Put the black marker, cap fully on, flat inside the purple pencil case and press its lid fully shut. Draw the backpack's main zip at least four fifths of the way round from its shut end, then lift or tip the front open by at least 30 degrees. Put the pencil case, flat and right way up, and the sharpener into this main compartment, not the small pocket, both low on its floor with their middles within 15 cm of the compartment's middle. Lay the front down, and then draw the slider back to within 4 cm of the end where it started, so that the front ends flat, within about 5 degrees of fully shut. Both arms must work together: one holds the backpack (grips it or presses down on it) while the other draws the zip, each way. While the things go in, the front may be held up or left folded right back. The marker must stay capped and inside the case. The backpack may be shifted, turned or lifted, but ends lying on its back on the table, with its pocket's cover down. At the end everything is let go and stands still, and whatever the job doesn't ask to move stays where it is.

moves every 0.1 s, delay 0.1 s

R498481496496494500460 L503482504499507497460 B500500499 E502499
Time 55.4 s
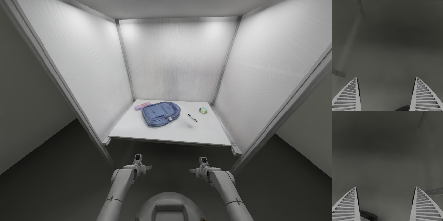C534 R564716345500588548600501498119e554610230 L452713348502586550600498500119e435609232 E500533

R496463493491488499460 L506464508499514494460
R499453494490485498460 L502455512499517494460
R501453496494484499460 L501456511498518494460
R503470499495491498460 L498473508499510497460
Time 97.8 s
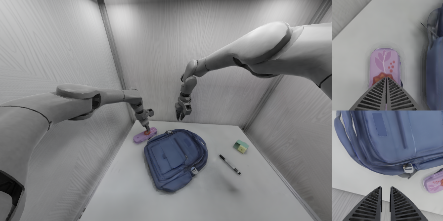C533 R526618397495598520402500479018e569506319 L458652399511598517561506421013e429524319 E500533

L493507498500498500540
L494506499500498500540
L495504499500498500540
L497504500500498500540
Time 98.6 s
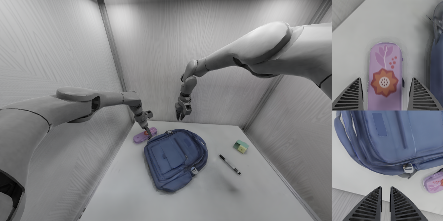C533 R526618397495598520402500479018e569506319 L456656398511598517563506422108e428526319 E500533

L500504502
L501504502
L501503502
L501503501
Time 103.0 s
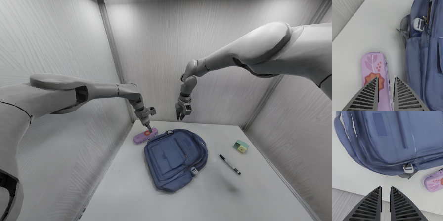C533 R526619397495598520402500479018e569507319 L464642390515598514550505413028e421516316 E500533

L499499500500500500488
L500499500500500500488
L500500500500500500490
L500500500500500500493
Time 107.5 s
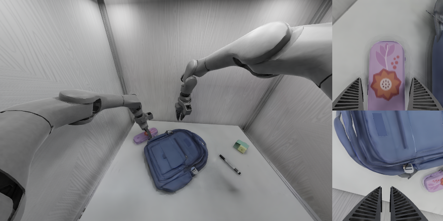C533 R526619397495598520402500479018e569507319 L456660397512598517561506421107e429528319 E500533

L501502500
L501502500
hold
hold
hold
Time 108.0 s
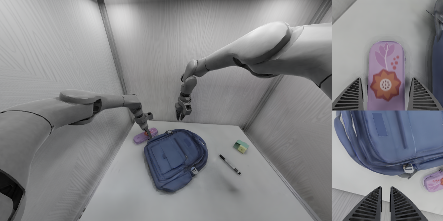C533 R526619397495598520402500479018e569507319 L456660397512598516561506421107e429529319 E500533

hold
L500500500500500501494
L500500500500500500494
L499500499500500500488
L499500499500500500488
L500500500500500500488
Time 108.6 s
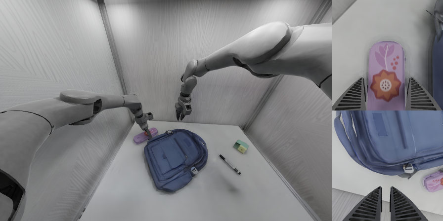C533 R526619397495598520402500479018e569507319 L457660397511598517560506421090e429529319 E500533

L499500500500500500488
L500500500500500500488
L500500500500500500488
L500500500500500500494
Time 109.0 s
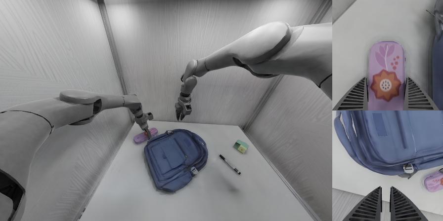C533 R526619397495598520402500479018e569507319 L456660397511598517560506421084e429529319 E500533

L500500500500500500494
L500500500500500500494
L500500500500500500504
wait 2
L500487500
L500475500
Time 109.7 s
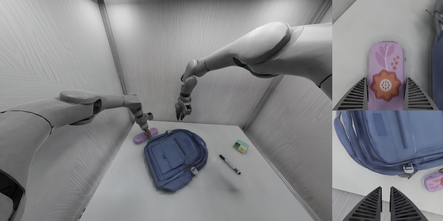C533 R526619397495598520402500479018e569507319 L457659397511598516560506420084e427526319 E500533

L506459492500506500500
L514450482500512500500
L516446479501515501500
L515446479501515501500
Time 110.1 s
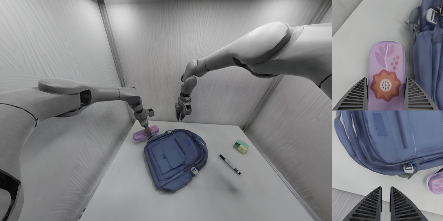C533 R526619397495598520402500479018e569507319 L461643390513598514548506412084e421515316 E500533

L516446478501515500500
L516445479501515500500
L509465489501509501500
L503486500501503500500
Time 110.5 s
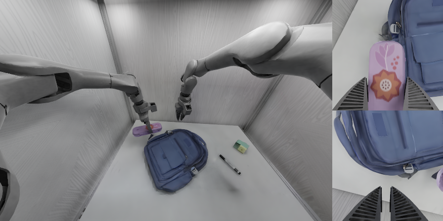C533 R526619397495598520402500479018e569507319 L467625382515598512531507405084e417504311 E500533

L499498501
hold
L500498501
L500498501
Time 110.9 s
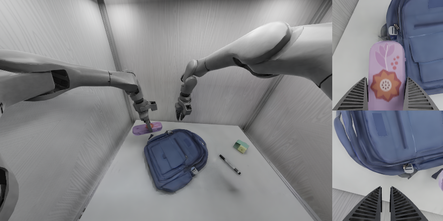C533 R526619397495598520402500479018e569507319 L467624382515598512530507405084e416503311 E500533

hold
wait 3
L510505495500505501500e504502503
L536516480501519504500e513507508
L569529457502534505500e522513514
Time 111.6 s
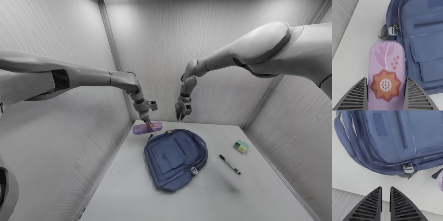C533 R525619397495598520402500479018e569507319 L471626381513598513520510402084e419504312 E500533

L587534437502542504500e527517516
L582530431501541502500e526517514
L557520446500528500500e519513509
L527509473499512499500e509506504
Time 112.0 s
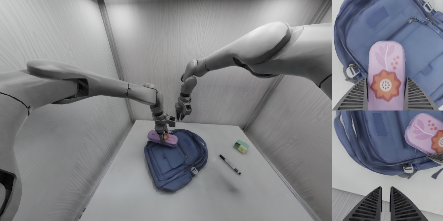C533 R526619397495598520402500479018e569507319 L500637359515599508468513406084e426508317 E500533

L508503492
L503501498
L502501498
L502501499
L502501499
hold
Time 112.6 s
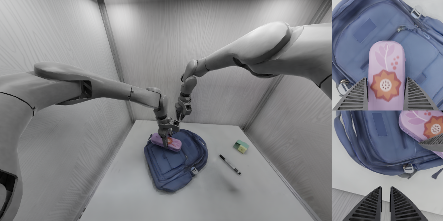C533 R526619397495598520402500479018e569507319 L502637357515599508466512407084e428509317 E500533

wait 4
L500501500
L500502500
L500503500
L500503500
L500504500
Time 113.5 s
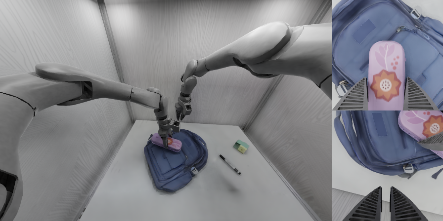C533 R526619397495598520402500479018e569507319 L502638357516598507466512407084e428510317 E500533

L499504501
L499504500
L499504500
L499504500
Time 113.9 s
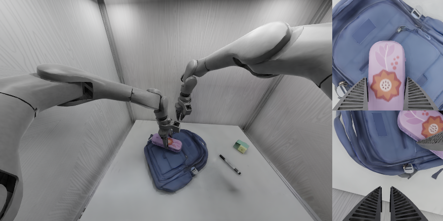C533 R526619397495598520402500479018e569507319 L502639357516598507466513407084e428510318 E500533

L499504500
L498505500
L498505500
L499504500
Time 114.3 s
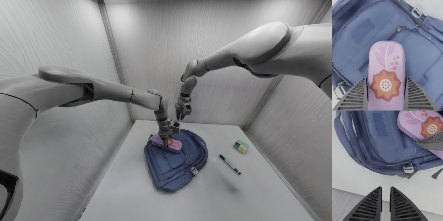C533 R526619397495598520402500479018e569507319 L502640357516598507466513407084e428511318 E500533

L499504500
L499505500
L500500500
L500500500
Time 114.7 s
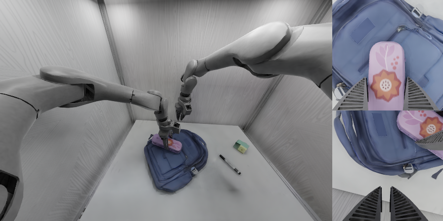C533 R526619397495598520402500479018e569507319 L503641357516598507466513407084e429512318 E500533

L499500500
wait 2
R499502499500502503500e506499499
R497507496498509509500e519500497
R495510493497519517500e535502494
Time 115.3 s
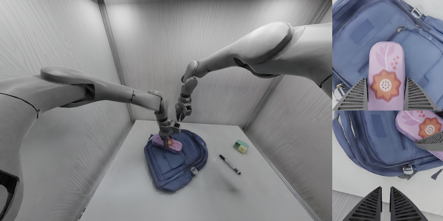C533 R524620395491598519401494484018e574507318 L503641357516598507466513407084e429512318 E500533

R498512491495528522500e550504489
R501510488493534525500e558507483
R508508486491538525500e560510477
R513506482489539522500e557512472
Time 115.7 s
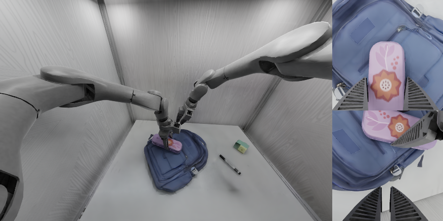C533 R523626388467593518412463531018e592510313 L503641357516598508466513407084e429512318 E500533

R515505480488535518500e548512472
R512504480489528513500e536511475
R509502486492517508500e522508483
R504499496497507503500e510503492
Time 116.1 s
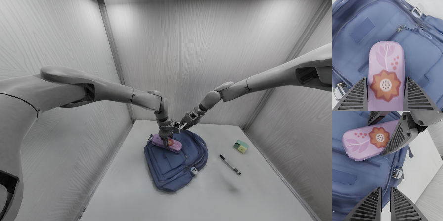C533 R527628380456588519440456567018e607514305 L503641357516598508466513407084e429511318 E500533

R501498501
R500498502
R500499502
R500498502
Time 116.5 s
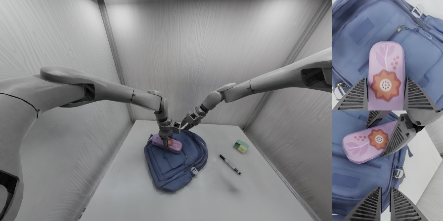C533 R527628380456588519441456568018e609514303 L503641357516598508466513407084e429511318 E500533

R500498502
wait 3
R499502498499503503500e504504497
R496508490495512508500e513514490
R496518478489523513500e523526480
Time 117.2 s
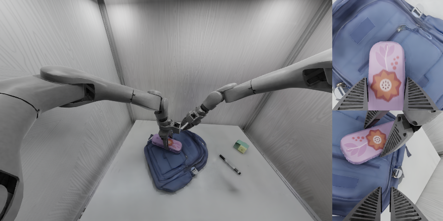C533 R526628380453586520448455573018e612517300 L503641357516598508466513407084e429511318 E500533

R502528464482530515500e529535470
R509532453478534515500e531539461
R514534444476534512500e529538455
R517531440476530509500e524533455
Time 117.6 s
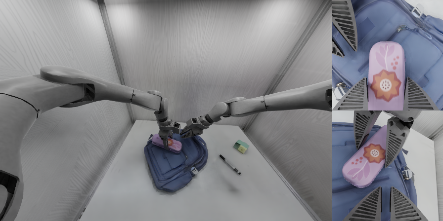C533 R527637364445581520496473596018e622529289 L503641357516598508466513407084e429511318 E500533

R515526444480523506500e518524460
R510517461487514503500e510515473
R505508483494506501500e504506488
R502504495
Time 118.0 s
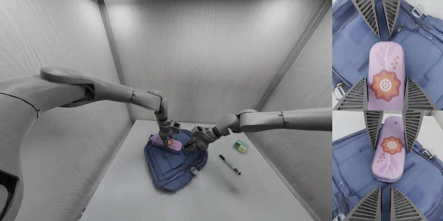C533 R531643349445582516519493598018e628536278 L503641357516598508466513407084e429511318 E500533

R500502499
R500502499
R500502499
R500502499
R500502499
hold
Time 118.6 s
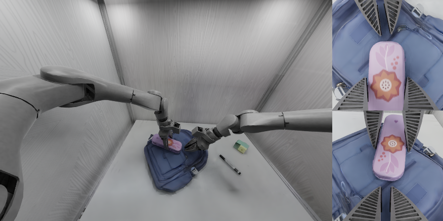C533 R531644349445582516519494598018e628537277 L503641357516598508466513407084e429511318 E500533

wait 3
R498502501501499501495
R497503502501499502495
R496503502501500502495
R496503502501500502495
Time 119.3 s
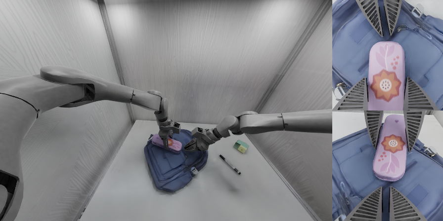C533 R530645349444581516519493598012e628537277 L503641357516598508466513407084e429511318 E500533

R496503502501499502495
R496502503501499501495e498496506
R496501503501499501495e498495506
R496498505
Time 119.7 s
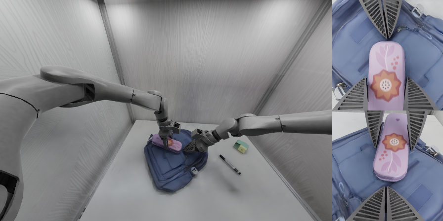C533 R529647349442580516518494598000e627537278 L503641357516598508466513407084e429511318 E500533

R497498505
R498500503500500502500
R497499502
R497500500
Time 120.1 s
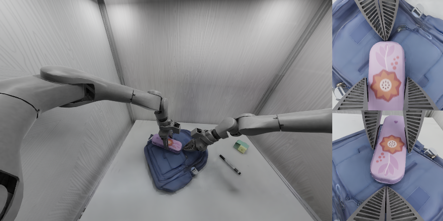C533 R528647350441579517519493598000e627537279 L503641357516598508466513407084e429511318 E500533

R496499500
R496498502
R496498502e498494506
R497499502e498493506
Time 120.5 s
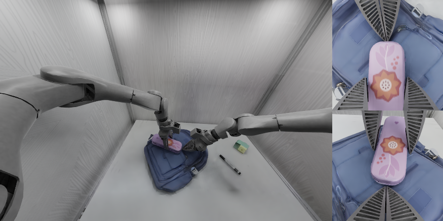C533 R527647349441579516519495598000e626537280 L503641357516598508466513407084e429511318 E500533

R496495506
R496496505
R497497503
R498497503
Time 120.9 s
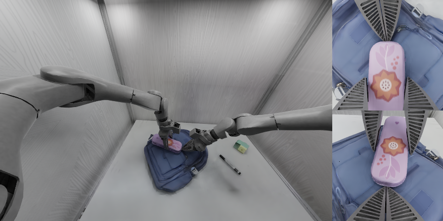C533 R526647350441579516518494598000e626536282 L503641357516598508466513407084e428511318 E500533

R498497503
R498497503
R499497502
R499497502
R499497503
R499497503
R499497502
R499497502
R499497502 L501497499507501497500
R499498502 L502495498513502494500
R498498501 L501493497516503493500
R498498501 L500494497516502494500
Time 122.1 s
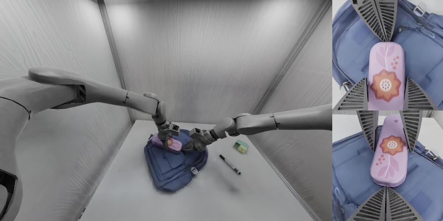C533 R526647350441579516519494598000e626535282 L503639357522595522465529411084e421513315 E500533

R498498501 L500495496516502494500
R498499500 L499495495516502494500
L499495493516502494500
L499496493516502494500
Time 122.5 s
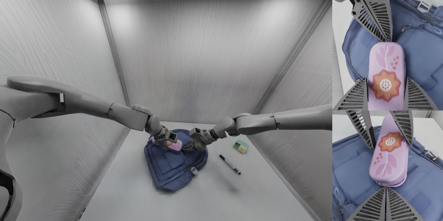C533 R526647351441579516519493598000e626535282 L503636356530585544466553422084e411518311 E500533

R503499499 L499496493515502493500
R507499497 L499496493515502493500
R509495497 L500496493515501494500
R510492497e504491492 L499497492515501494500
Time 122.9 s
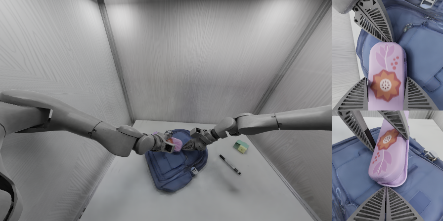C533 R527645350440578516518494598000e626535280 L502634354539569561470572438084e405528308 E500533

R509489499e504489493 L498498492514502494500
R505484503 L498499493512501495500
R505488502 L499498496510500496500e501519498
R507493499 L498501495509501497500e502518499
